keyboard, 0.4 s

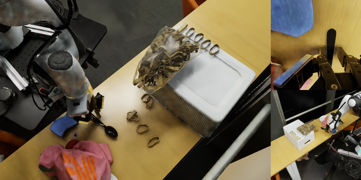R -149 882 320, 16 98 -14, 64 0 77, 30. Camera 900, 1 89 45, 100 -1 0

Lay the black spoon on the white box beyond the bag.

> x4
